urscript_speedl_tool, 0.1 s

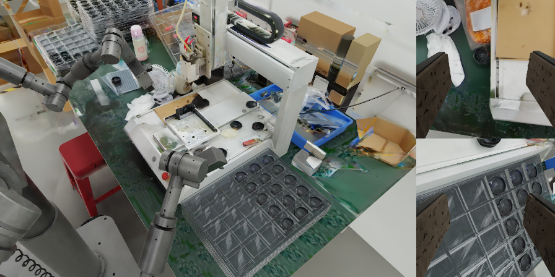R 15 743 545, 35 79 50, 86 -49 17, 54. L -249 698 944, 14 91 39, 57 25 -78, 53. Camera 1007, 0 74 68, 100 0 0

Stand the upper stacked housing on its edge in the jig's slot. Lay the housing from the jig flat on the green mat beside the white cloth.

speedl(in_tool([0.031, 0.005, 0.031, 0.07, -0.04, -0.21]), a=5) # right
rq_move(83) # right
speedl(in_tool([0.025, 0.049, -0.002, -0.01, -0.02, 0.04]), a=5) # left
rq_move(90) # left
